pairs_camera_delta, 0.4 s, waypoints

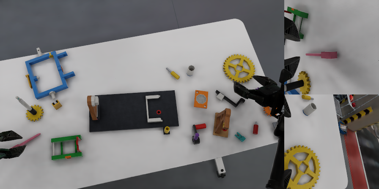R 381 -66 1124, -46 -49 74, 89 -23 39, 96. L -431 171 1046, 53 -4 84, -53 -79 30, 33. Camera 1099, 0 -37 -93

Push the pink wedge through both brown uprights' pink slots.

L: position x=-79 y=+32 z=-22 rotation rx=-0.2 ry=-1.1 rz=-2.4 grip=+1
